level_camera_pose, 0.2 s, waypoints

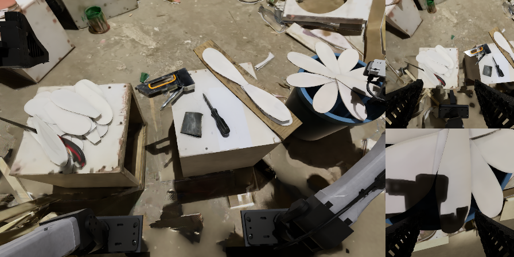R 623 542 369, 5 97 23, 49 -23 84, 90. L -276 238 220, -1 88 47, 100 -1 5, 94. Camera 545, 1 92 39, 100 -2 0
R656636342505597523549477584090 L431559305499588547600499505094

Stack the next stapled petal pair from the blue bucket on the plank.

R657638345506596525548475584090
